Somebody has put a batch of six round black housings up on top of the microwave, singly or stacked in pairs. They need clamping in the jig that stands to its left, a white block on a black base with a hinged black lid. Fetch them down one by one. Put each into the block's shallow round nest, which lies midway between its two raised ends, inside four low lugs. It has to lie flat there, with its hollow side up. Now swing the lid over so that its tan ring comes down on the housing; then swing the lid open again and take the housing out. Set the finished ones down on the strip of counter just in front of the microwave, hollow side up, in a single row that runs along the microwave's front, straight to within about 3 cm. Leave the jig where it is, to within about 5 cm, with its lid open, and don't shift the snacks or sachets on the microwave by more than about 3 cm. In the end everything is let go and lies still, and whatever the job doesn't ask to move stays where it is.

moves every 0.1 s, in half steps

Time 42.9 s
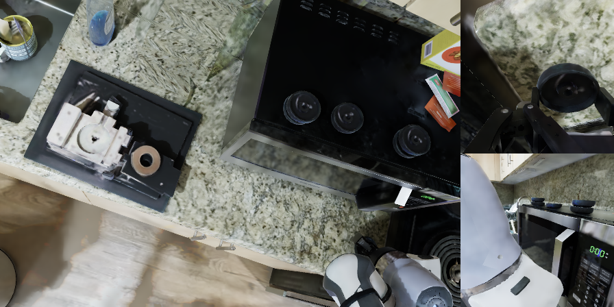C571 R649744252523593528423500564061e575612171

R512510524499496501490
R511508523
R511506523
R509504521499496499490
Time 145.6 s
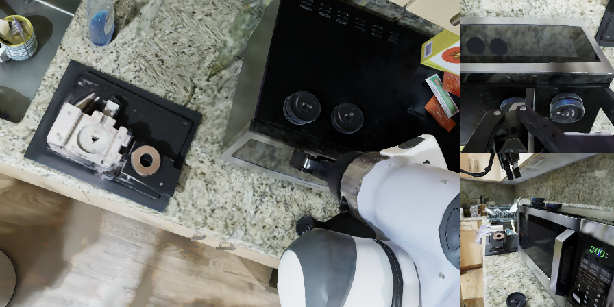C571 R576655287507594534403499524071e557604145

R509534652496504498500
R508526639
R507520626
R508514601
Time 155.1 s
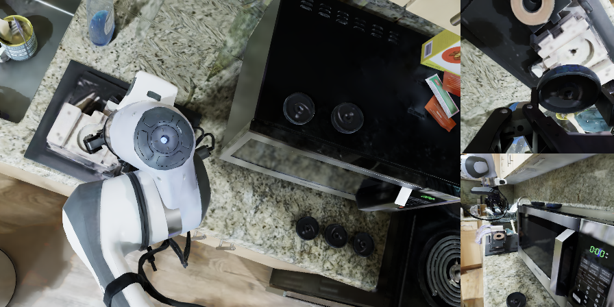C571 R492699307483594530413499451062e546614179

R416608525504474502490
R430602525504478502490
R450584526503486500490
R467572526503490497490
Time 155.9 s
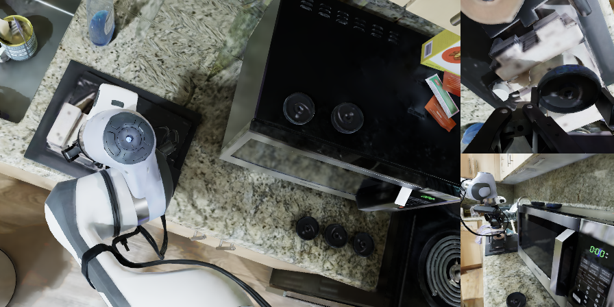C571 R480723308478594525420497441062e542623192

R498520518504500496490
R500510517506500494490
R501502518507500496490
R501500516507500496490
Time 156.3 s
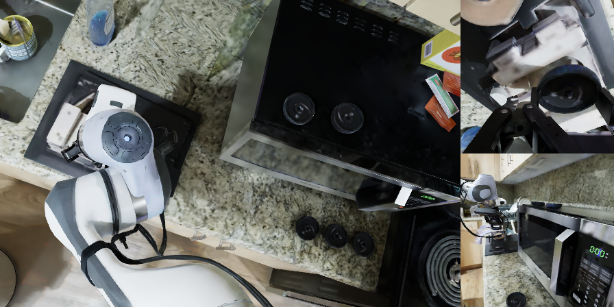C571 R479725309478595524420497440062e542624193

R501500516507500496490
R503500514506500497490
R501500513
R501502510
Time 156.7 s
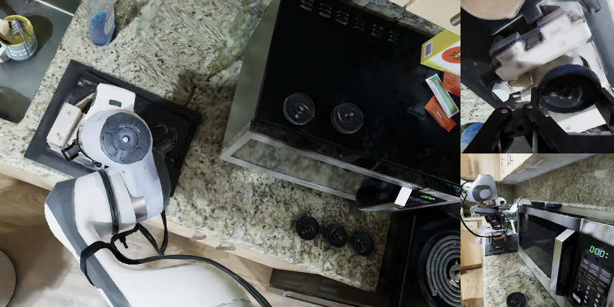C571 R480725310479594526420499440062e541624193

R500502506
hold
hold
hold
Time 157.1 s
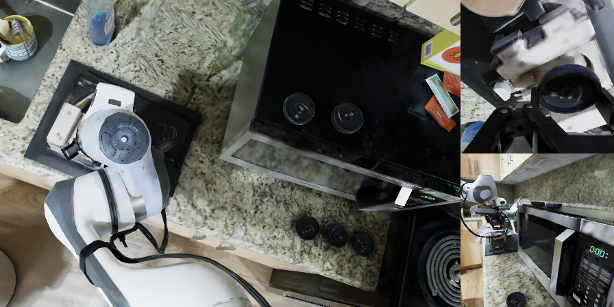C571 R479725311480594527420500440062e541624193

hold
hold
R501506501497502497490
R498514504
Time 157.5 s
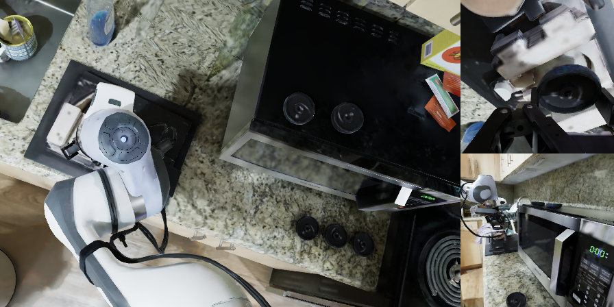C571 R479725311480594527420500441062e541625194

R498518504496500496490
R497522503493500496490
R500522500493500496490
R501518499493500496490
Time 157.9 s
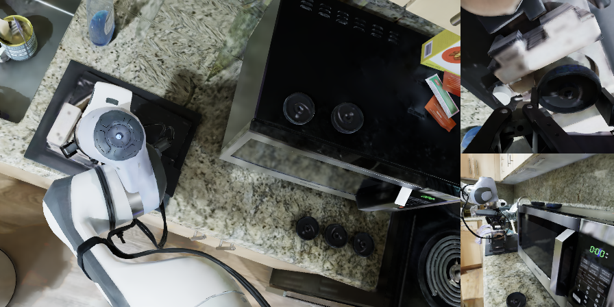C571 R479728312481595526419500441062e540626195

R503516497494500497490
R502512496494500497490
R502508496494500497490
R502504496
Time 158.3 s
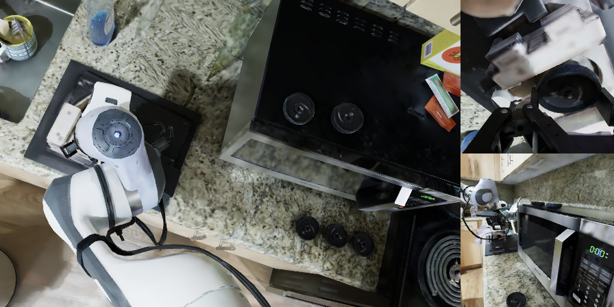C571 R479730312482595525419500441062e539628196

R503502494
R503500494
R504500493
R503500494
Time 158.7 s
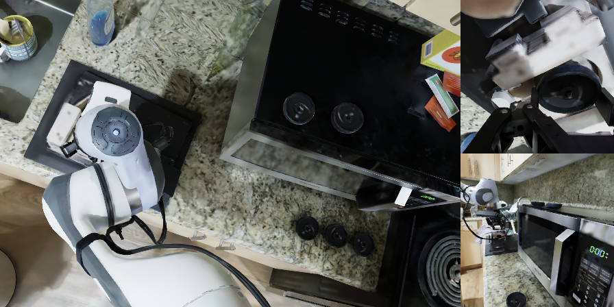C571 R479730312483595524419500441062e539628196

R502500496
hold
hold
hold
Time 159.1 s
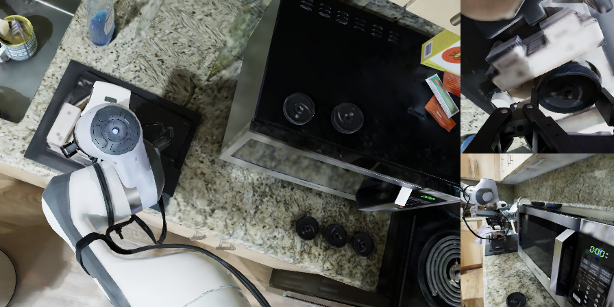C571 R479730311483596523419500441062e539628196

hold
R500500500500500500514
R500500500500500500513
R500500500500500500513
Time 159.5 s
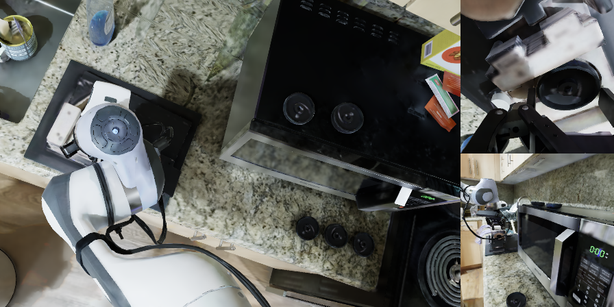C571 R479730311483596523419500441072e539628196

R500500500500500500507
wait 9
R500484500
R500468500
R500446500
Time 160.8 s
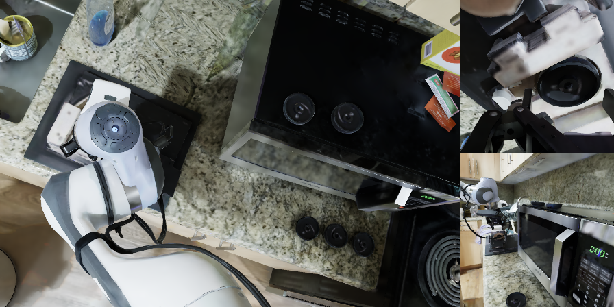C571 R479728312483596523419500441075e539627196

R502428496
R512424469509492486500
R524426444518486475500
R536442413525482462500
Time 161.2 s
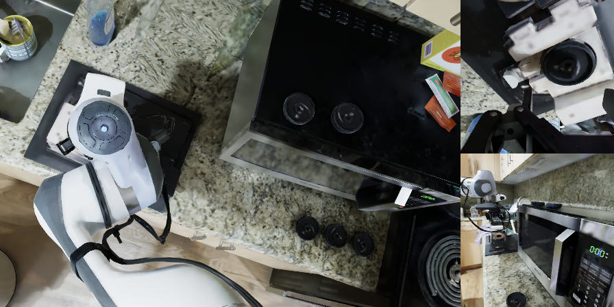C571 R480719311490595528422510438075e539623191

R546456389531478454500
R558474384534476451500
R565488383535474450500
R572506387535472453500
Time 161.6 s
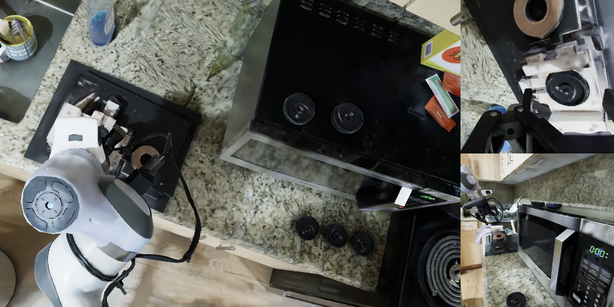C571 R488714299513589544438542434075e539615178

R575520393534472454500
R574530398532470455500
R572534401531470454500
R568540418531470454500
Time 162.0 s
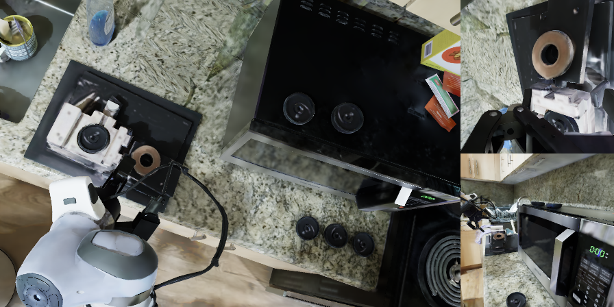C571 R499719288528572563463569438075e541610169

R567542434529472453500
R560548462526476458500
R551552484522480462500
R537550501513486476500
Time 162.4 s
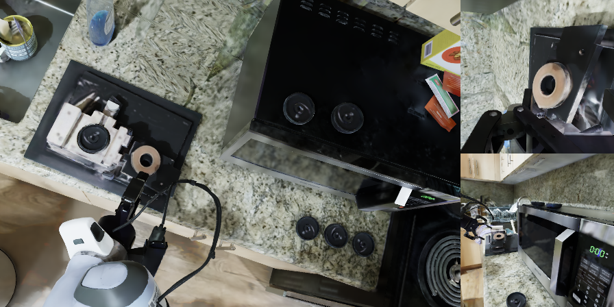C571 R508725285534554577487584447075e540610168

R524550510506492486500
R512544513502496493500
R507538513
R500528508
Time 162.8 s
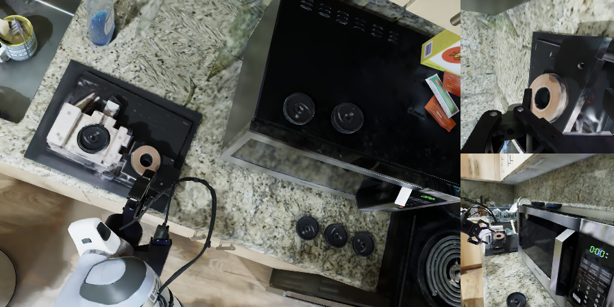C571 R511729288535550579492586449075e538612172

R497522503
R497516497
R497514494
R497514491
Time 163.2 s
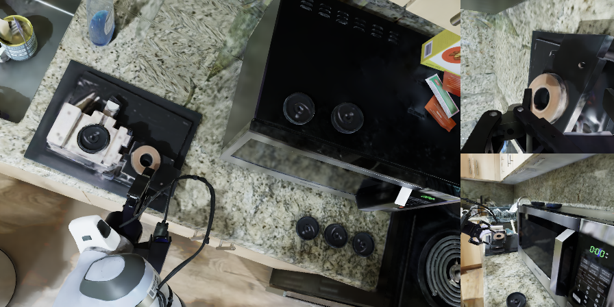C571 R511730289535550579492586449075e538613174

R497512491
R497510491
R497506494
R497504494
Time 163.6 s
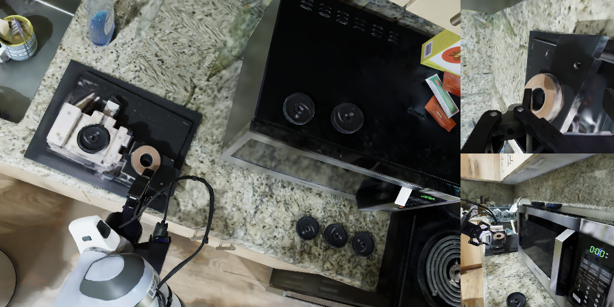C571 R511731288535551579493585448075e537613174

R497502494
R499500496
R502500496
R503500497
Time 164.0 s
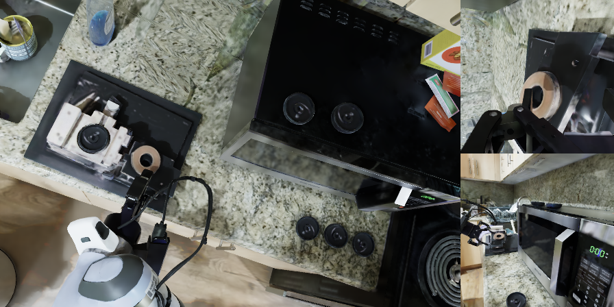C571 R510732288535551579493585448075e537613174

R504500499
hold
hold
hold
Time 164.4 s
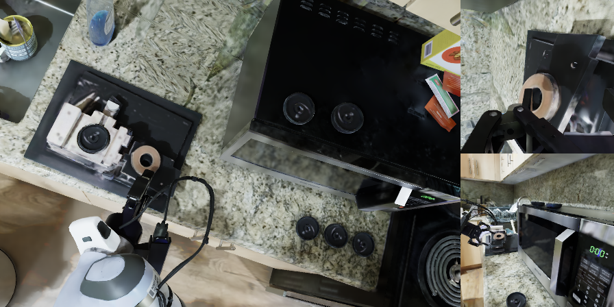C571 R511732288535551579492585448075e538613174

R499496499
R499496499
R499496499
R501496499
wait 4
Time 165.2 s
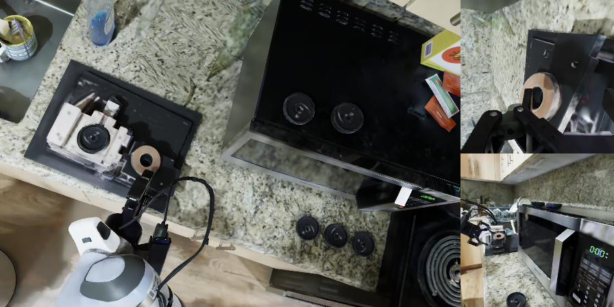C571 R511732287535551579492585448075e538613174

hold
hold
R503508506500500500482
R504516510500498500482
R507516519499498501485
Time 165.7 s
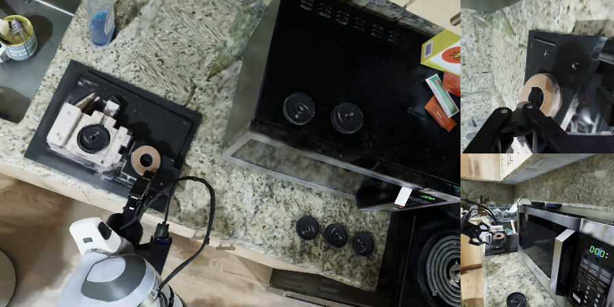C571 R511732288534551579493585448060e538613174

R509518524499500501495
R511516531
R509514538
R505498537496494490500
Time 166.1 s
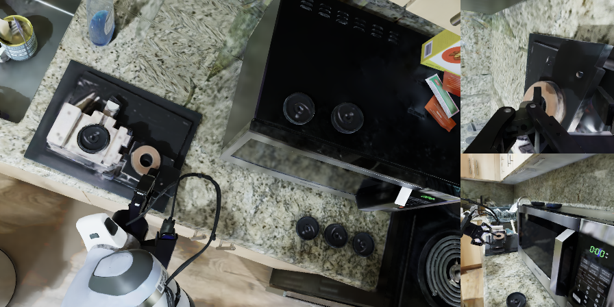C571 R513732290534552579492585448057e539613175

R504484533491488481500
R504458527485480467500
R505434523483474459500
R498408521478470451500
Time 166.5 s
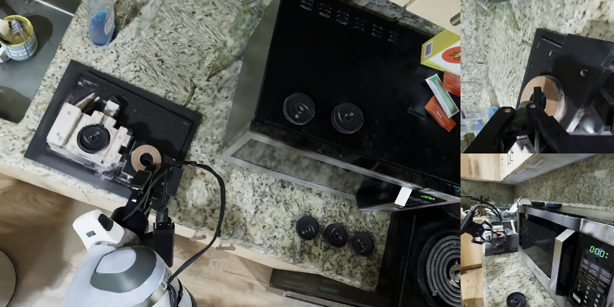C571 R513729291533552579511581442057e540612173

R491390520477468447500
R474384522472460436500
R457388525468454429500
R440406527464448419500
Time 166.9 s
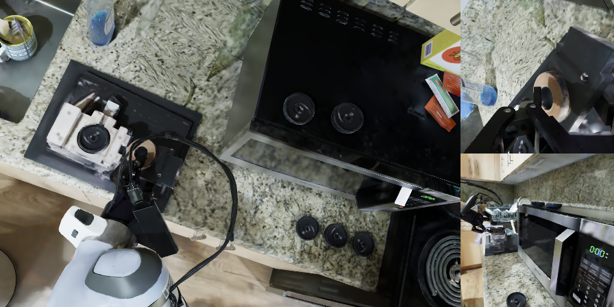C571 R509713293532553579548563438057e543609167

R429424527461444413500
R422448525458442410500
R419466525458442407500
R424486528458442407500
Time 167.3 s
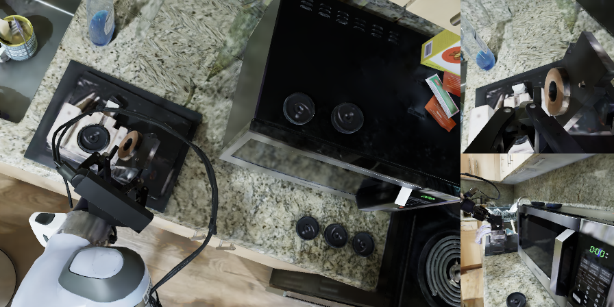C571 R498703295531553579586521453057e542609166

R428502535455442407500
R434516541455442407500
R438522545455442407500
R435526548457440409500
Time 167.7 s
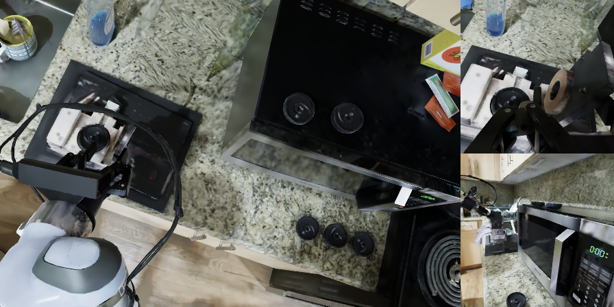C571 R490702299531554578594470484057e538611170

R434530547457440409500
R431538544458444413500
R433546540461448419500
R437554533465456428500
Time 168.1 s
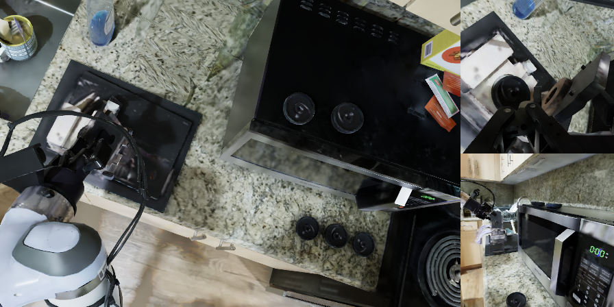C571 R482705304530555578572433519057e534615176

R444558528470462437500
R453558523474470447500
R461554520477474453500
R470548518480480459500
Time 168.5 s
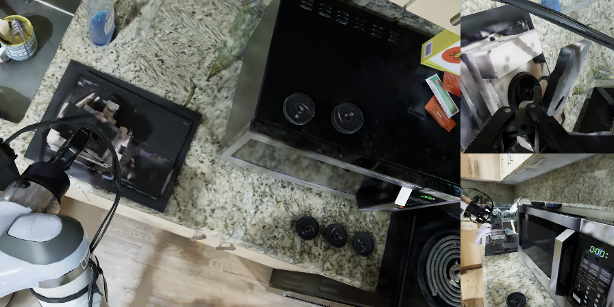C571 R476711307530556578547421539057e530620182

R476546515482482461500
R480542514485486467500
R484540512486488471500
R488536511489490474500
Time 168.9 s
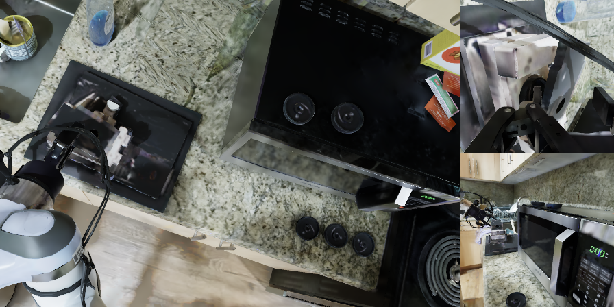C571 R473716308530557577532418548057e527622184

R490534510491492476500
R491530508493494481500
R493526507496498484500
R494522506497500489500
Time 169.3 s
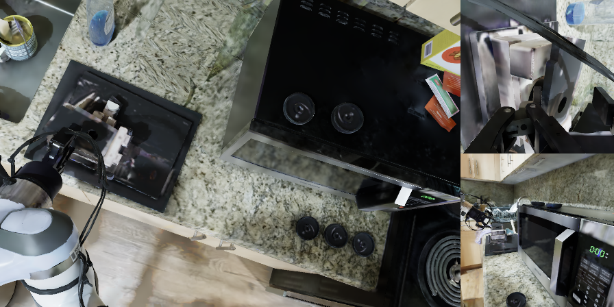C571 R472720307530557576526418551057e526624186

R494518506499500490500
R494514506499500490500
R494512506500500492500
R494512503500502492500
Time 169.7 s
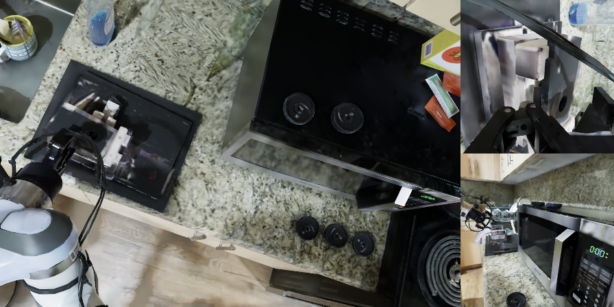C571 R472721307531557576525418552057e526624186

R494512503500502492500
R493514501500502492500
R493514501499502493500
R493514501500502494500
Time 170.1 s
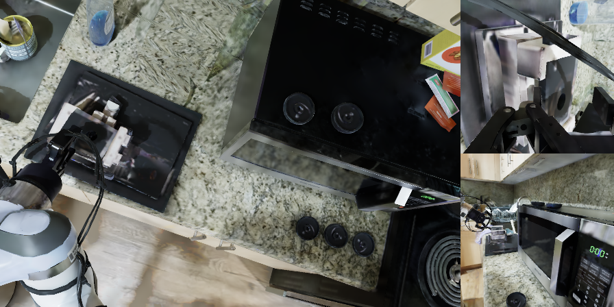C571 R472721307531557576524418552057e526625186

R491514503500502494500
R491514503500502494500
R491514503500502494500
R491514503500502494500
R491512503
R493510504
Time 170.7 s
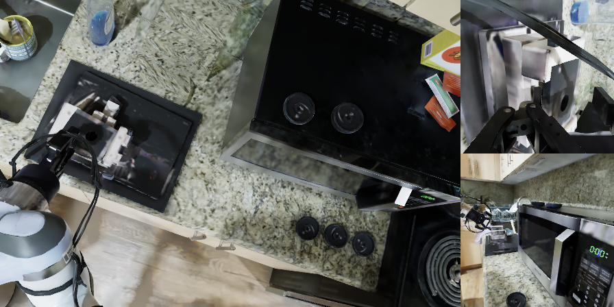C571 R471723307533556576523417551057e524626187

R496506504
R501500504
R503498503
R504496499
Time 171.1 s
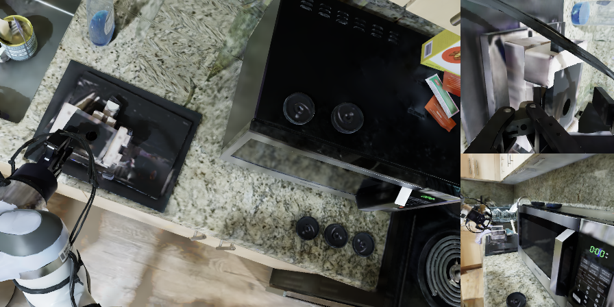C571 R471723307533556576523417551057e524627188

R504498499
R503500497
R502500496
R500500494
R500500494
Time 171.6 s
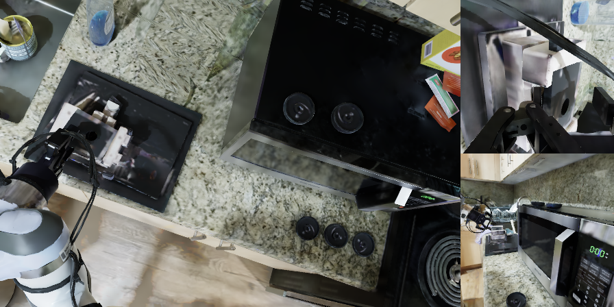C571 R471723308533556576522417551057e524627188

R502500496
R502500496
R503500497
R502500496
R502500496
R502500496
R502500496
R502500496
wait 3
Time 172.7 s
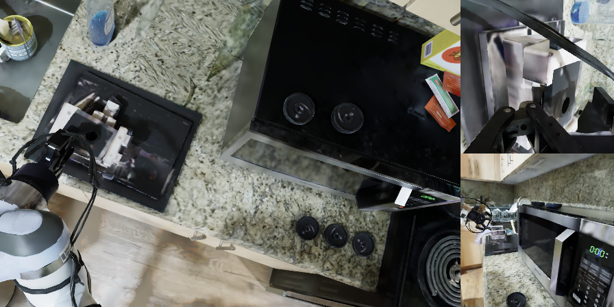C571 R471723307534556576523417551057e524626187

hold
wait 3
R503500506
R504498510
R505496514
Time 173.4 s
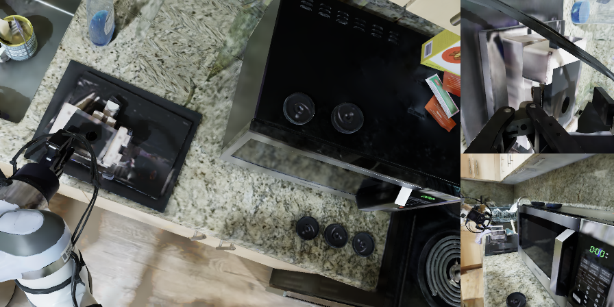C571 R472723307533556576523417551057e524626187

R505496517
R505494520
R504492524
R505478526500500503500
